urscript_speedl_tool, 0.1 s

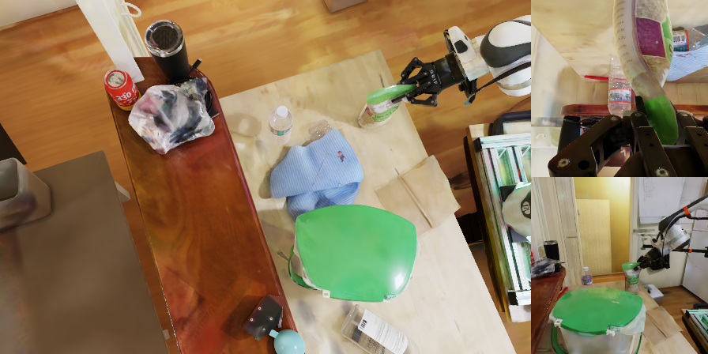R 340 1096 499, -79 57 -22, 27 1 -96, 18. Camera 1283, 1 97 25, 100 -1 0

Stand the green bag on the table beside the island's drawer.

speedl(in_tool([0.008, -0.001, 0.006, 0.02, 0.00, -0.03]), a=5)
rq_move(254)
